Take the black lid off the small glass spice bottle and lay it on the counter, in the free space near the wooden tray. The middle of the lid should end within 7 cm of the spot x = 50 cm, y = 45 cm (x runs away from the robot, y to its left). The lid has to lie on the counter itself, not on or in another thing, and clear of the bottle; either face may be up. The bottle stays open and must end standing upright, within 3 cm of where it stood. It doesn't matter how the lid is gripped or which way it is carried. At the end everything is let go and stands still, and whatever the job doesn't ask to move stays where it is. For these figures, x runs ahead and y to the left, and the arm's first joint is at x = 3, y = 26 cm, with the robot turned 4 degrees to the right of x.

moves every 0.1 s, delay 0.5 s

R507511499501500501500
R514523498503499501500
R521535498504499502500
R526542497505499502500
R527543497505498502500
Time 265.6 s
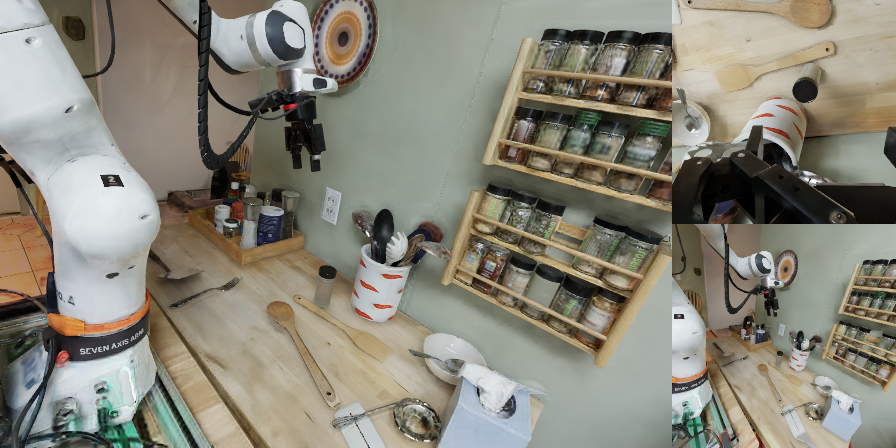C522 R492552446526596490449522583088e412469352

R527544498505498502500
R526543498505498502500
R525542499505498502500
R524543500505497502500
R523544501505497502500
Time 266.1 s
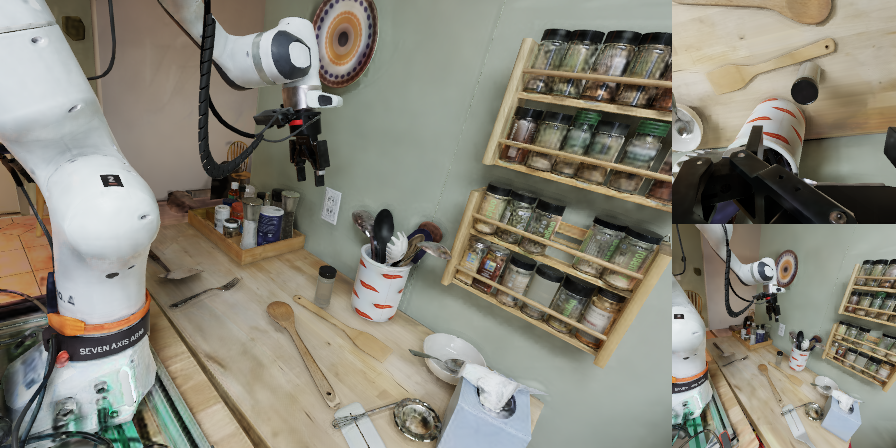C522 R498563445524597494449518584088e415468354

R522544501505497502500
R521545502505498502500
R520546503505498502500
R518544504505498502500
R514533504504498501500
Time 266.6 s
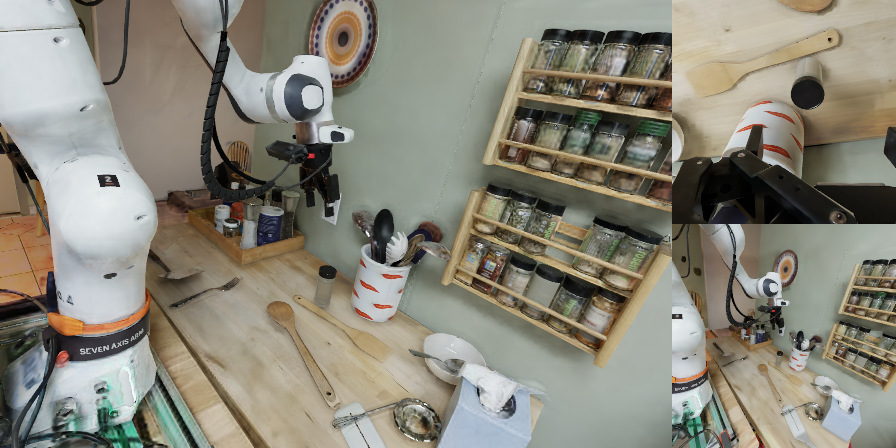C522 R505578445522598500448512584088e422467359

R512528504503498501500
R510523504503498500500
R510520504503498500500
R509518502503498500500
R509516501
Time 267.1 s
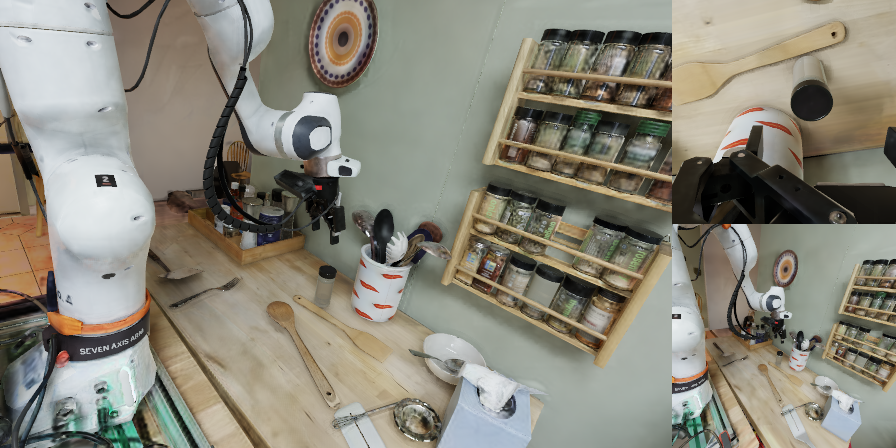C522 R511596445519598506446505584088e433468367

R508514501
R508512501
R507511501502499500500
R508510501
R508509501
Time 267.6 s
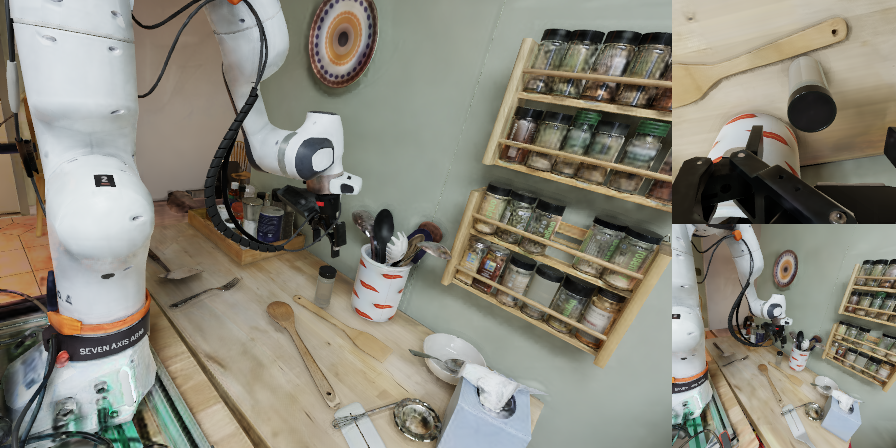C522 R513603446518598509445502584088e440469371

R507506501
R507504501
R507501500
R507500500
R507500500
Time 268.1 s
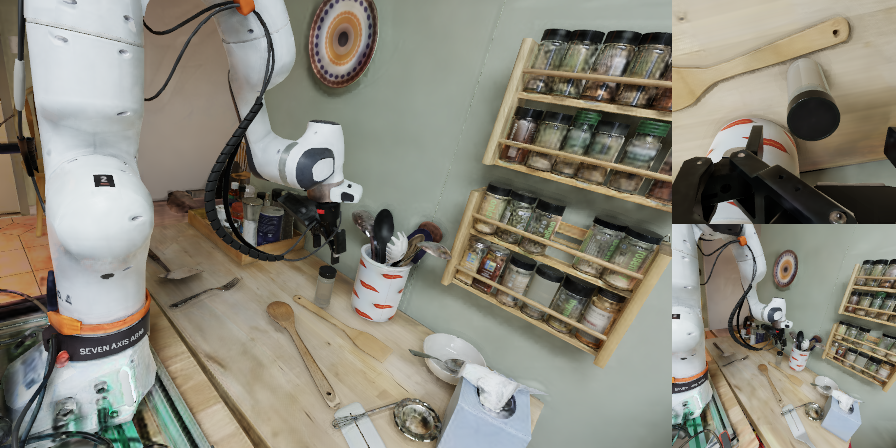C522 R513607447517598510446501584088e443470373

R507500500
R506500500
R504500501
R502500501
R501500502
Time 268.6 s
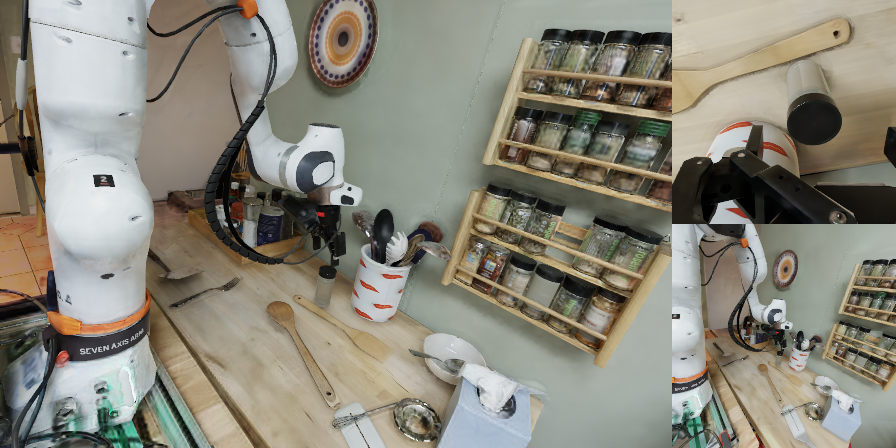C522 R513608447517598510446501584088e444471374

hold
hold
hold
hold
hold
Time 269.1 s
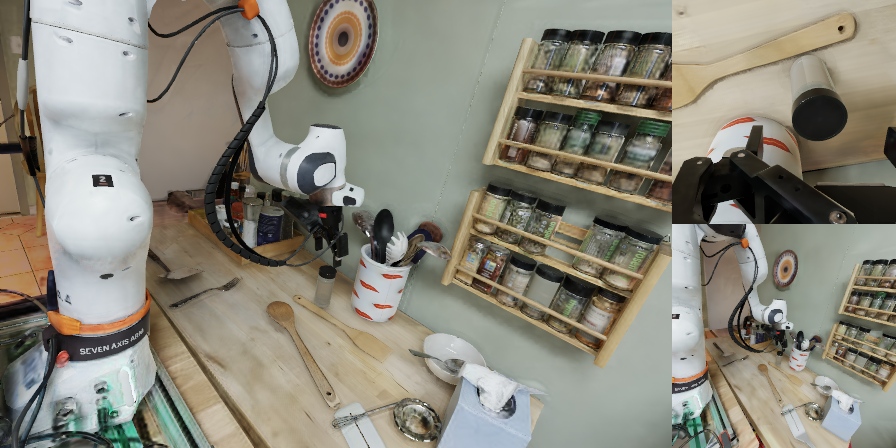C522 R515608447517598511445500583088e444471374

hold
R501508502
R503514504
R504519506
R505520506
R505515505
R504512503
R503510502
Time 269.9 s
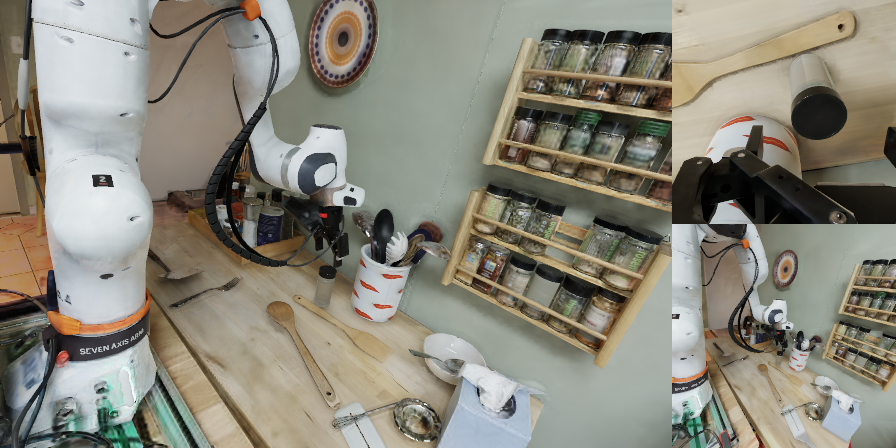C522 R515609447517598511444501583088e446471375

R501509502
R501510501
R500510501
R500508501
R500505502
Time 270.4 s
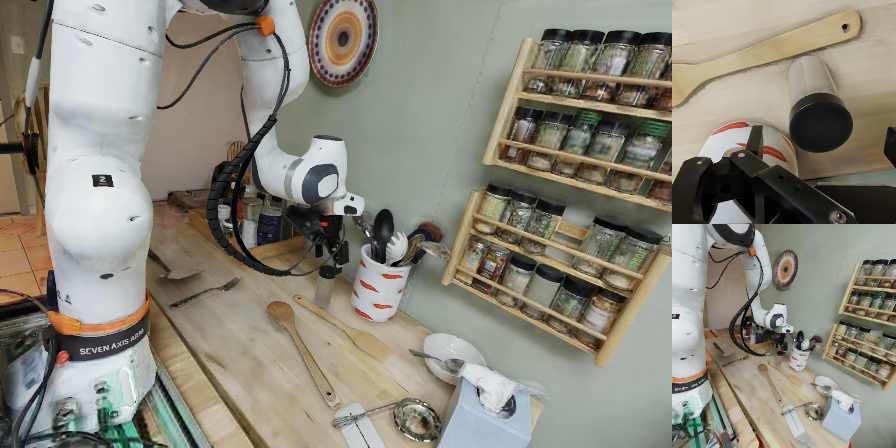C522 R516615448517598511443501582088e450473378

R500502502
R499500502
R499500502
R499500502501502500460
R499500502501501500460
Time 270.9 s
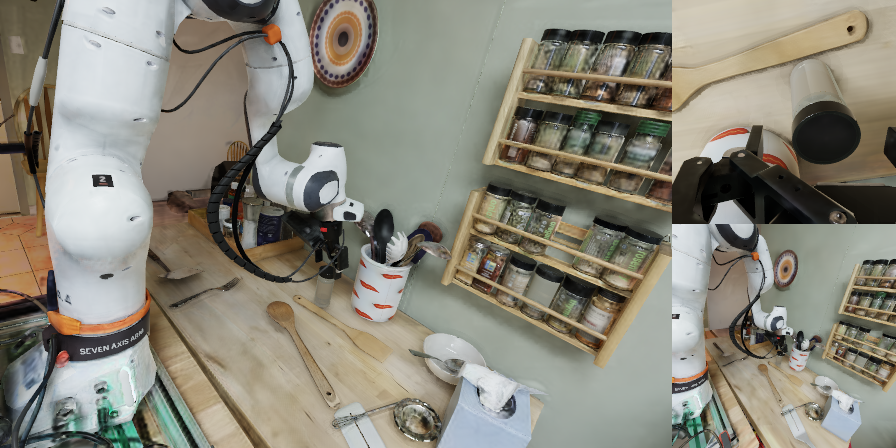C522 R516618448517598511443501582088e452474379

R499500501501501500460
R499500500500501500460
R499500500500500500460
R499500499500500500460
R499500499500500500460
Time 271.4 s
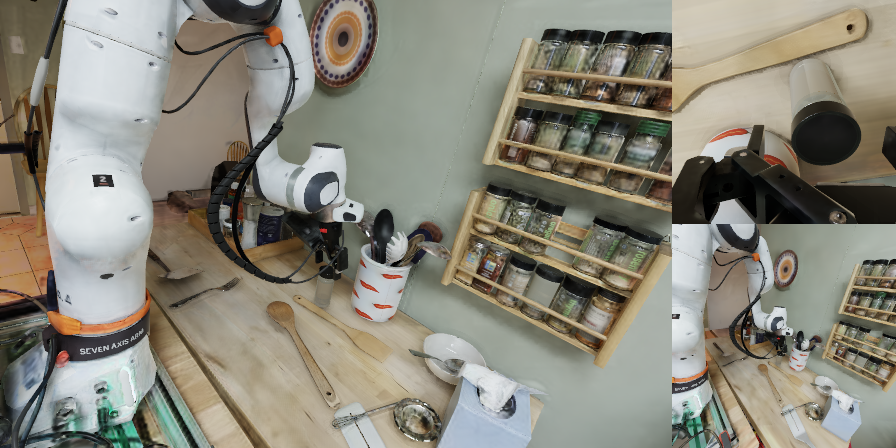C522 R517618449517598511444500583076e453475380

R499500499500500500460
R499500499500500500460
hold
hold
hold
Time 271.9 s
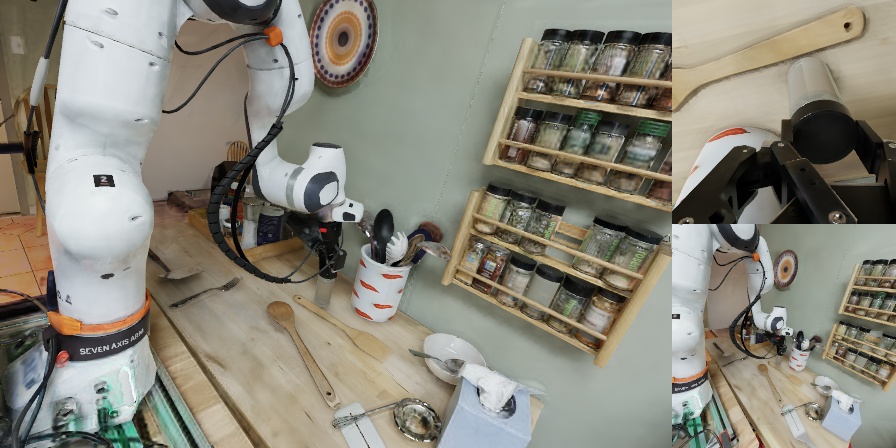C522 R516618449517598511445500583049e453475380

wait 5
R499494499
R499488499
R499477499
R499466499
R487459503499497500490
R474457506498494500490
R461467510498493501490
R453479512498493501490
R452489511498493501490
R453498511498494502490
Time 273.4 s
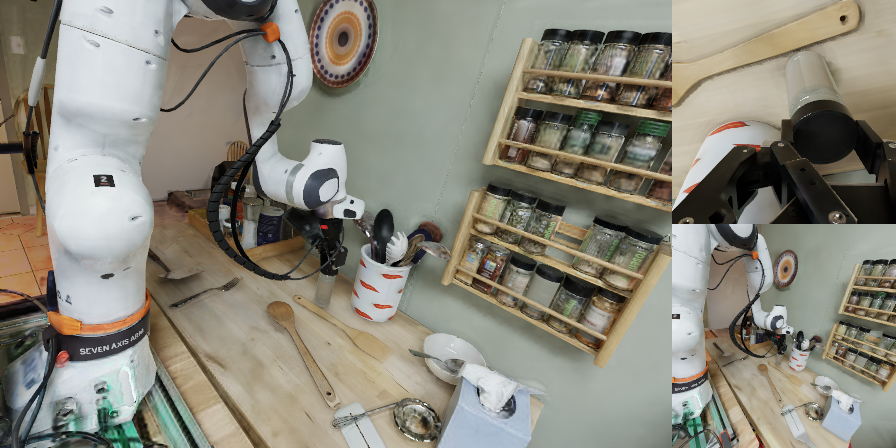C522 R517614450518598513445499584049e450473378

R454503512498495501490
R458505513498496501490
R459509514499496500490
R461513515499495500490
R464516516500495500490
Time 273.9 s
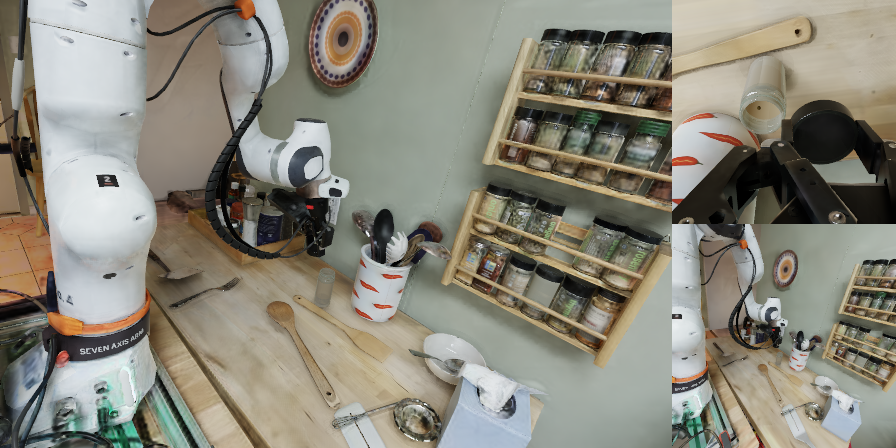C522 R502607457517598514438500578049e441470375

R466524517500495500490
R468530517500495500490
R471533517500496501490
R475538516501496501490
R481541516501496501490
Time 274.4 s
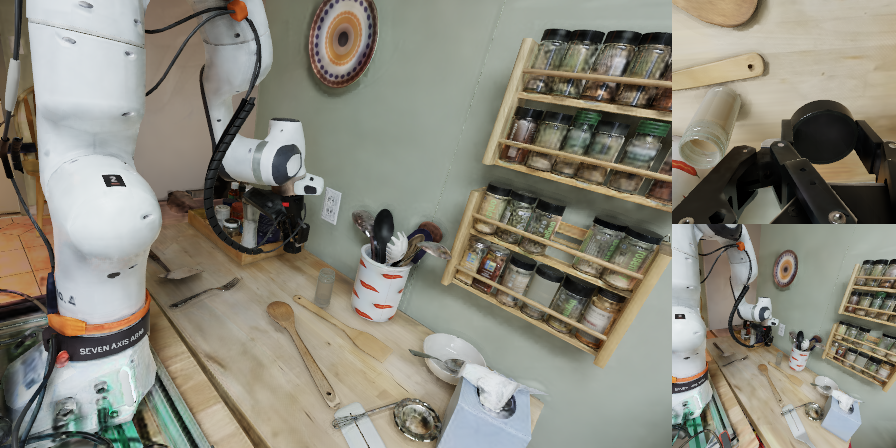C522 R486611462516598513433501574049e440471377

R487541516500496501490
R494531515
R499528515500497501490
R502524514501497500490
R504523513501497499490
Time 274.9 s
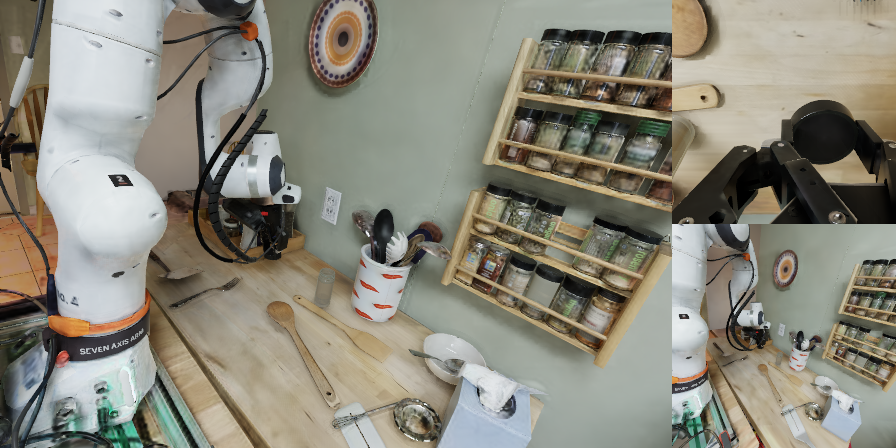C522 R475621465515598515429501570049e444474384

R504520511500497499490
R504518511500496499490
R505514512501496499490
R506512511501496499490
R506511510501497499490
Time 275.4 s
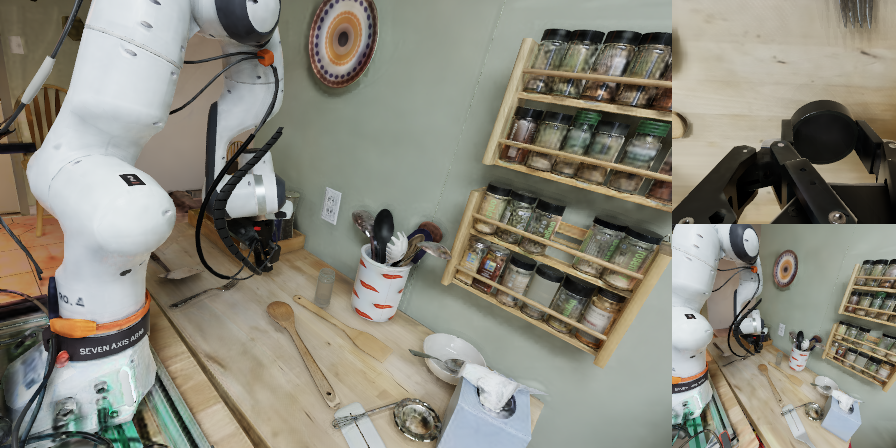C522 R470633466513598515425500567049e450480393

R506510510501496499490
R506510510501494499490
R506508510501495499490
R506506510
R506504510
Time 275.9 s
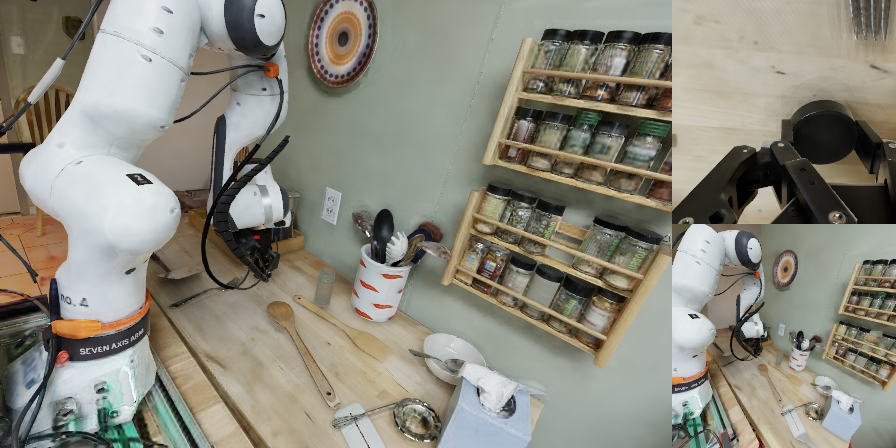C522 R470639467512598515422500563049e451483399

R506502510
R506501510
R506500509
R506500509
R505500508
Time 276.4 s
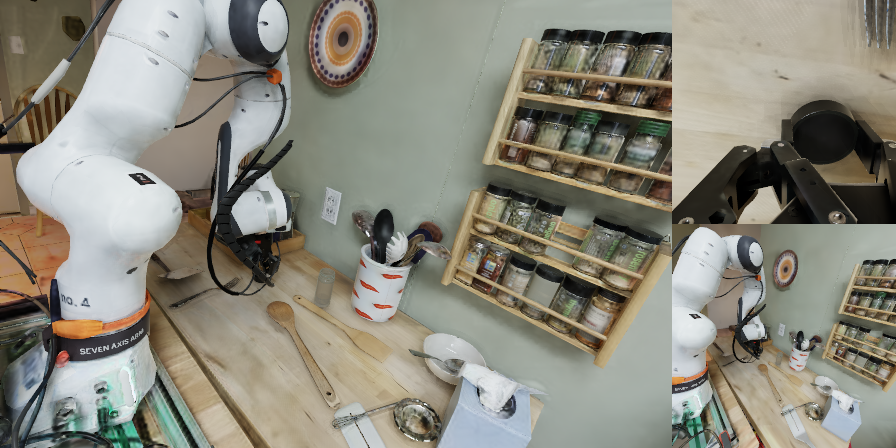C522 R470642467512598516419500559049e452485401

R503501505
R501501502
hold
hold
hold
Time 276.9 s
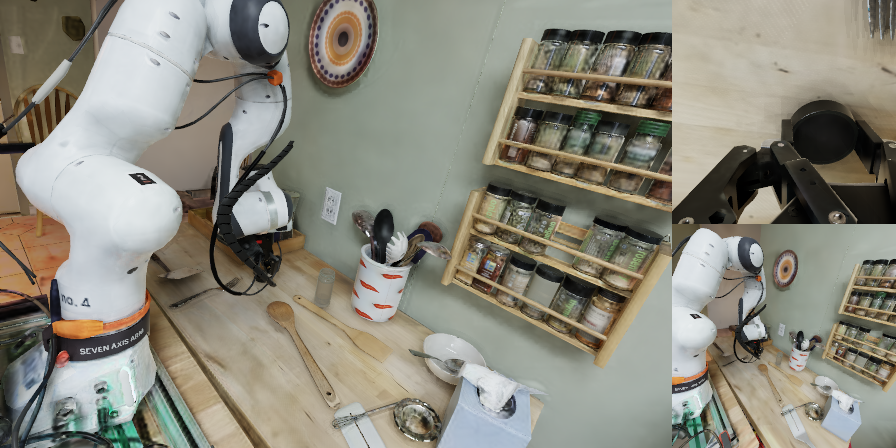C522 R471642469512598517419500559049e452486402

hold
R500499499500501500522
R500499499500501500522
R500499499500500500522
R500499500500500500515
R500499500500500500506
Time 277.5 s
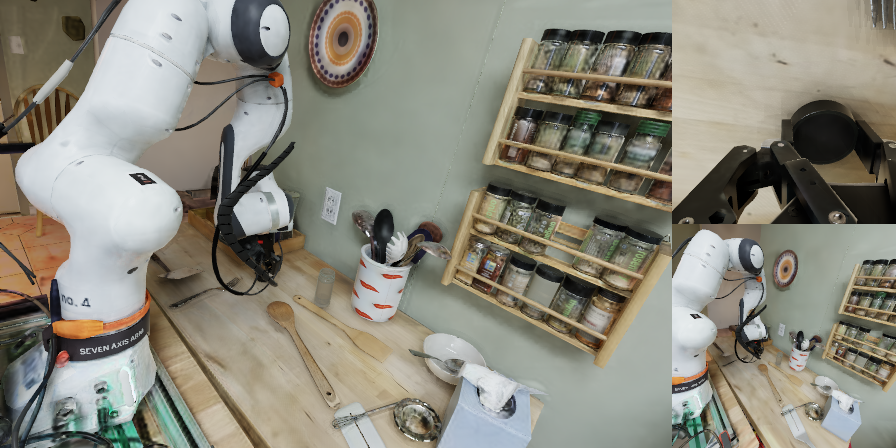C522 R471642469512598517419500559049e453486403

hold
hold
hold
hold
hold
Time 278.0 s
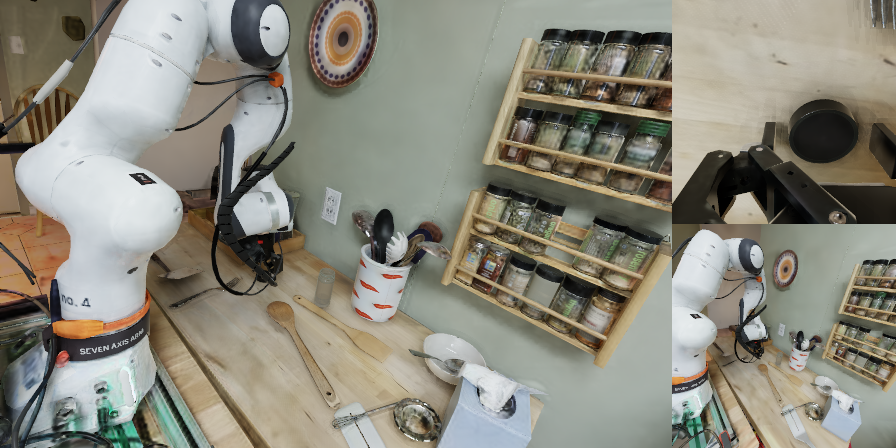C522 R471642469512598517419500559071e453486402

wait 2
R500489500500500500505
R500479500500500500505
R499457494499500500517
R498439484498499499513
R497425476498499498511
R497419469497498497500
R498441468496498497500
R499465470496498496500
R500485475496498497500
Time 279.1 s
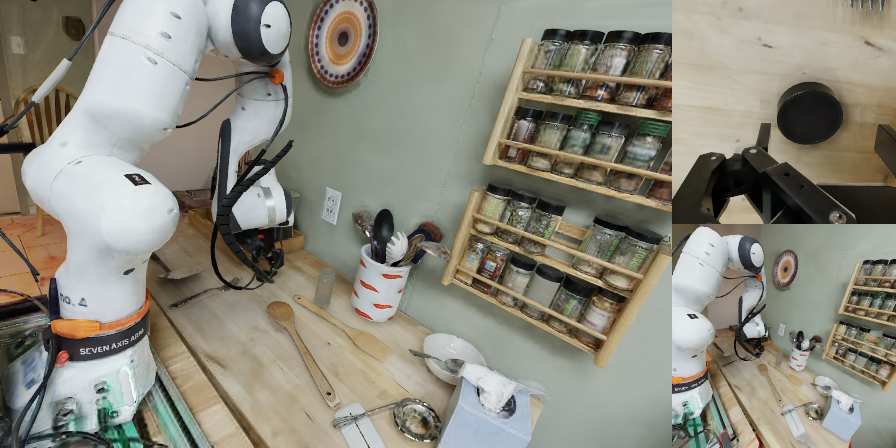C522 R470635473510598519420497560087e451482396

R501497481496499499500
R502502486497499500500
R502502490
R501502491
R501501493
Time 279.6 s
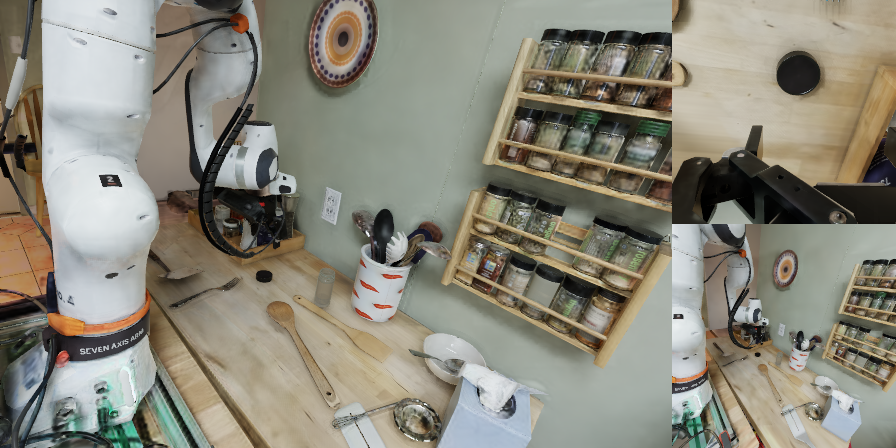C522 R469614469512597519420498560089e440471380

R500499495
R500498498
R500498499
hold
hold
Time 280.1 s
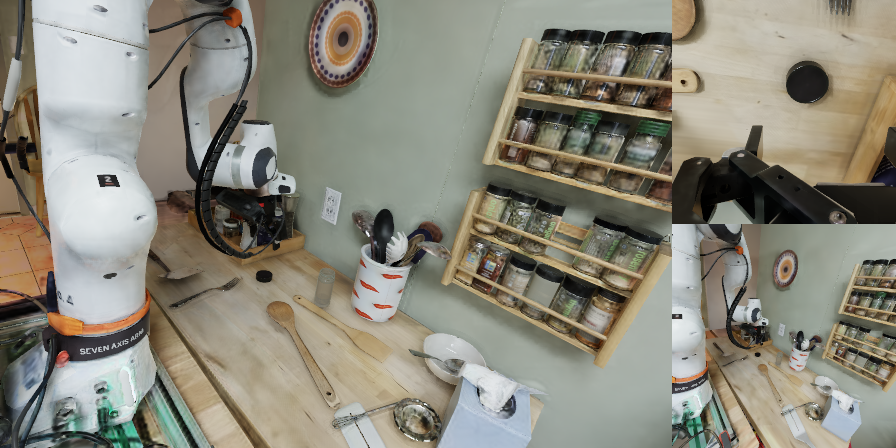C522 R470615466512598517419499559089e438471378

hold
hold
hold
hold
hold
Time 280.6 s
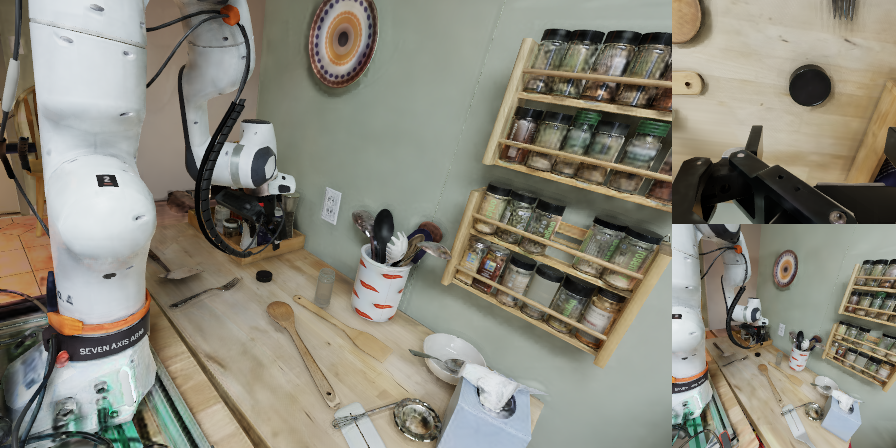C522 R470614465512598517419500559089e437470378

hold
hold
hold
hold
hold
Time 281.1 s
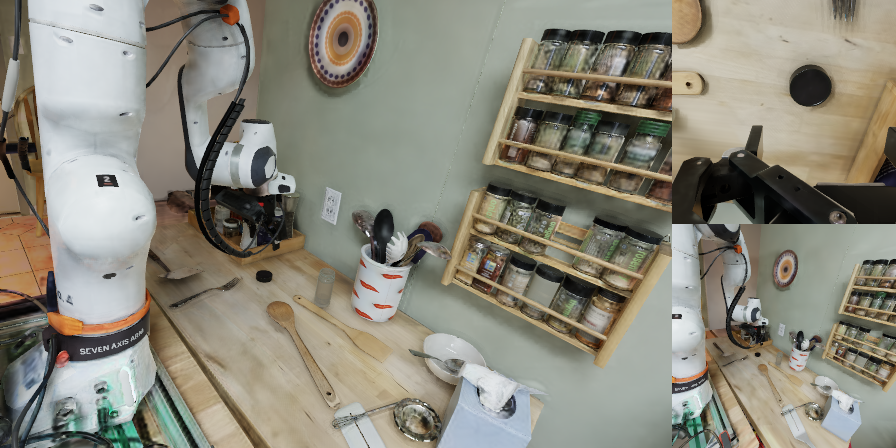C522 R470614465512598517419500559089e437470378

hold
hold
hold
hold
hold
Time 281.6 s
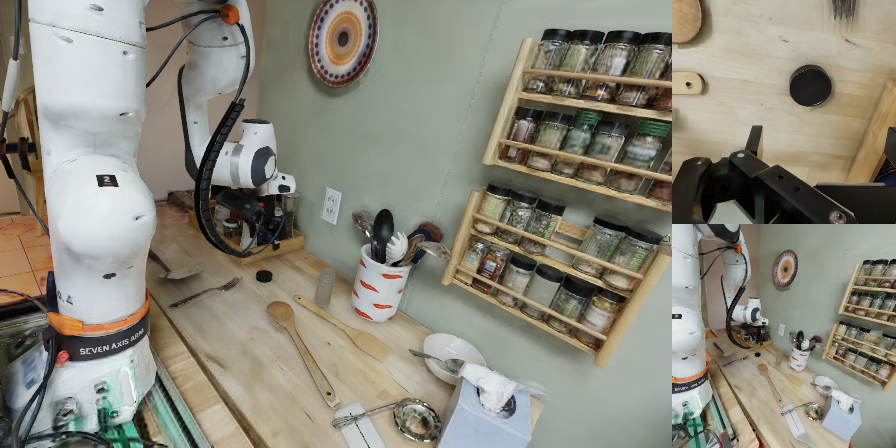C522 R470614465512598517419500559089e437470378

done
